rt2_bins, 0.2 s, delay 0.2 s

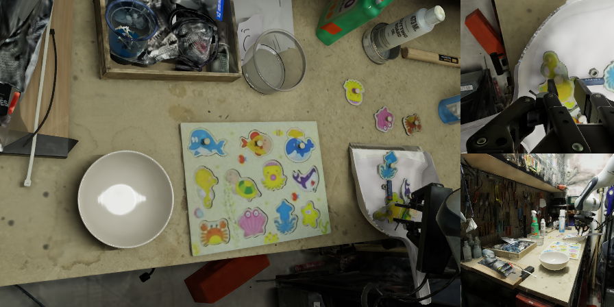R 423 -555 54, 16 -9 -98, 98 -13 17, 26. Camera 444 203 715, 13 -48 -87, -6 -88 48

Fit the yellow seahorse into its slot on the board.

0 129 128 122 128 128 128 179
